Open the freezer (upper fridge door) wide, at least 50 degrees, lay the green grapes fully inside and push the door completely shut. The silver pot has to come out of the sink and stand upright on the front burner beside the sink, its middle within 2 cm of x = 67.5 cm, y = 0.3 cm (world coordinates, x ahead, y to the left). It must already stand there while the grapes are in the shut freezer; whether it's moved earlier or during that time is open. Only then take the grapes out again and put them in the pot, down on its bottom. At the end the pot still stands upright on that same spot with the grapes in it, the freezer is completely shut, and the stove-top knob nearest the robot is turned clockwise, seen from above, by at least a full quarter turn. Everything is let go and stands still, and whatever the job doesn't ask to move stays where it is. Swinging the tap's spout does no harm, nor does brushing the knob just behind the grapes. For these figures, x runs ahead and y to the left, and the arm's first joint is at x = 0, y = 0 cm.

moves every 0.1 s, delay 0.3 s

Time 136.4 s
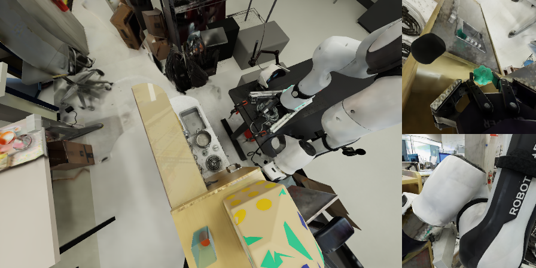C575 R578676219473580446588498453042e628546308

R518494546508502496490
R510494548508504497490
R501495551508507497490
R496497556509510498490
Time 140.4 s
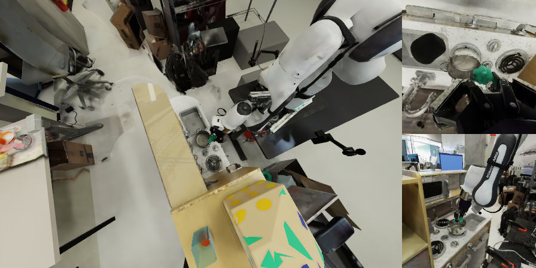C575 R518693296469594485553504415042e599548338

R481511506502500497490
R483510506
R486509506e493511501
R489509506502500499490e495509499
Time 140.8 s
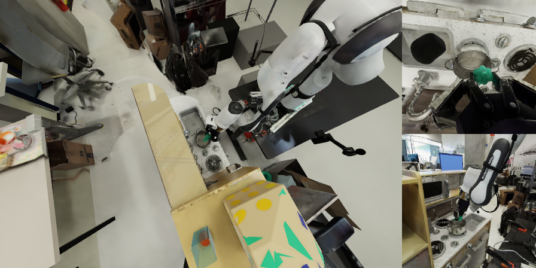C575 R511696299470594486552504415042e595552341

R491508505
R492508504
R491508506502501498490
R493507506502501498490
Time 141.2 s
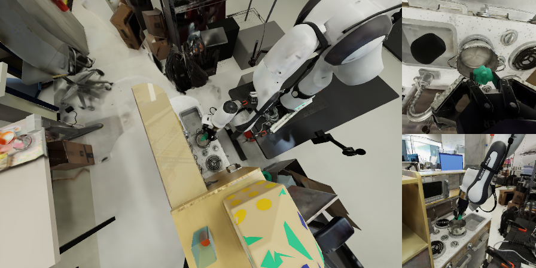C575 R507697300470594486552504415042e593555342

R496506505502501498490
R499505503
R500505502
R501504502
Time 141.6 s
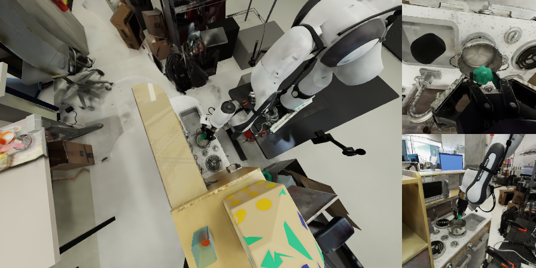C575 R505698301470594486552504415042e592556342

R501504502
R501503502
R500502501
hold
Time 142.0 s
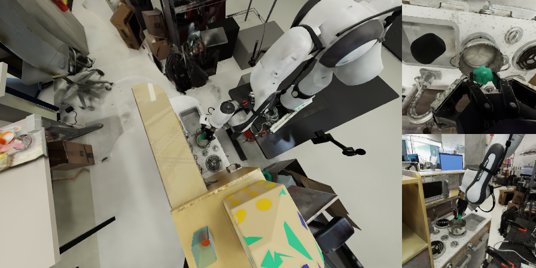C575 R504698301471595487552504415042e592557342

hold
hold
hold
hold
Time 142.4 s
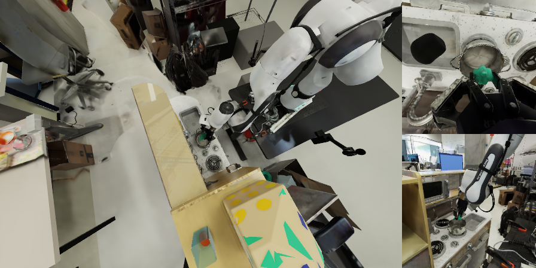C575 R504699301472595487552504414042e592557342

hold
R499514500
R498526499
R497531498
R495532496
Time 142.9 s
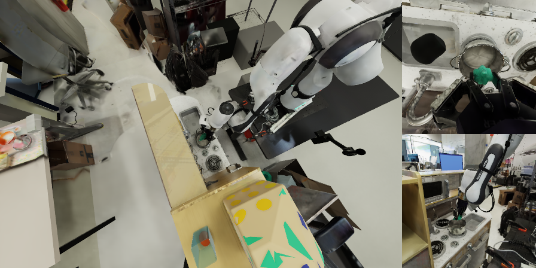C575 R504699301472595488552504415042e591558342

R493528496
R492523496
R493518496498501502490
R494511497498501502490
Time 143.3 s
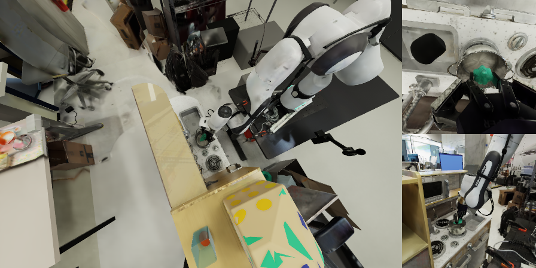C575 R505707301474596489552504415042e589563340

R494509497498501502490
R495507497498501502490
R496508498
R496509498
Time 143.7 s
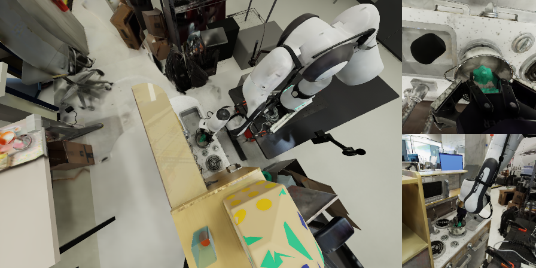C575 R504713301474596489552504415042e587568339

R497510498
R496508498
R496505498
R496503498
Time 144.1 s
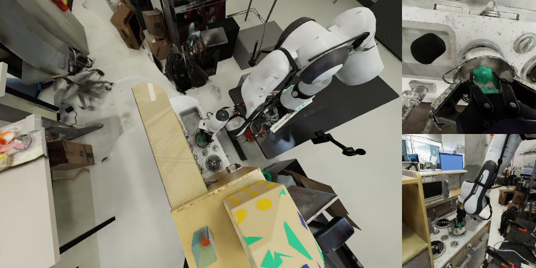C575 R504715301474596489552504415042e587570339

R497501498
R497500499
R497499499
R498499499
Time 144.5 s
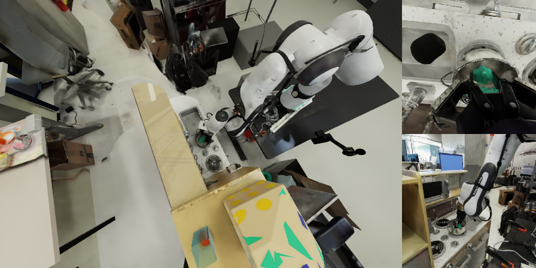C575 R504717301474596489552504415042e586572339

hold
hold
hold
hold
